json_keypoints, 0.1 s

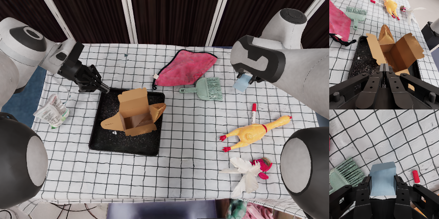R 622 -351 122, 2 1 -100, -53 -85 -2, 36. L 552 199 184, -25 -71 -65, -96 8 28, 1. Camera 193 -11 853, 38 -1 -93, -2 -100 1
{"right": {"points": [619.6, -352.3, 241.9, 636.7, -327.2, 122.5, 607.2, -374.5, 121.3]}, "left": {"points": [582.3, 284.6, 262.6, 541.7, 199.7, 187.3, 561.8, 198.0, 181.4]}}

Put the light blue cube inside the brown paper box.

{"right": {"points": [606.3, -328.4, 307.4, 612.2, -320.0, 187.5, 601.6, -336.9, 187.4]}, "left": {"points": [582.0, 284.7, 262.8, 542.0, 199.8, 187.4, 561.1, 198.2, 181.7]}}
